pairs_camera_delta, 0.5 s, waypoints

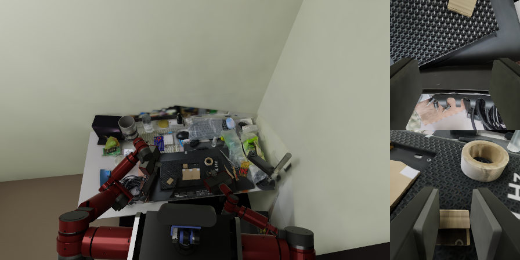R 95 269 1392, -38 -33 86, 90 -35 26, 23. L -232 231 1313, 17 61 78, -30 78 -54, 51. Camera 1380, 2 -56 -83

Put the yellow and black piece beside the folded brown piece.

R: position x=-4 y=-6 z=+0 rotation rx=-2.0 ry=+0.6 rz=-0.9 grip=+16 | L: position x=+0 y=+0 z=+0 rotation rx=+0.0 ry=-0.1 rz=-0.1 grip=-1
